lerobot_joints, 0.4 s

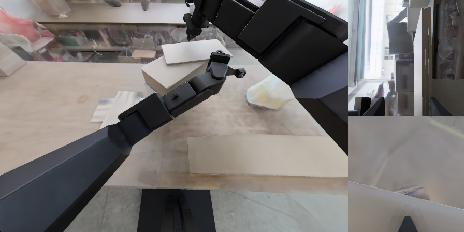R joints -81 11 68 -50 -69 -10 69, 799 -53 302, 45 22 -87, 43 -90 -1, 0. L joints 45 7 -59 83 -53 -20 -50, 654 -167 291, 96 -28 0, 0 -1 -100, 38. Torso joints 42. Base. Camera 218 24 526, 50 0 -86, 0 -100 0
{"right_j1.pos": -81.3, "right_j2.pos": 10.5, "right_j3.pos": 68.3, "right_j4.pos": -49.8, "right_j5.pos": -68.9, "right_j6.pos": -10.4, "right_j7.pos": 69.4, "right_grip.pos": 0, "left_j1.pos": 45.3, "left_j2.pos": 7.0, "left_j3.pos": -58.6, "left_j4.pos": 82.6, "left_j5.pos": -53.1, "left_j6.pos": -20.1, "left_j7.pos": -49.5, "left_grip.pos": 38, "t1.pos": 42.0, "forward.pos": 0.0, "left.pos": 0.0, "turn_left.pos": 0.0}

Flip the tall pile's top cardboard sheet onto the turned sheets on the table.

{"right_j1.pos": -81.2, "right_j2.pos": 10.5, "right_j3.pos": 68.5, "right_j4.pos": -50.7, "right_j5.pos": -68.6, "right_j6.pos": -11.9, "right_j7.pos": 69.2, "right_grip.pos": 0, "left_j1.pos": 45.3, "left_j2.pos": 7.0, "left_j3.pos": -58.6, "left_j4.pos": 82.6, "left_j5.pos": -53.1, "left_j6.pos": -20.1, "left_j7.pos": -49.5, "left_grip.pos": 38, "t1.pos": 42.0, "forward.pos": 0.0, "left.pos": 0.0, "turn_left.pos": 0.0}
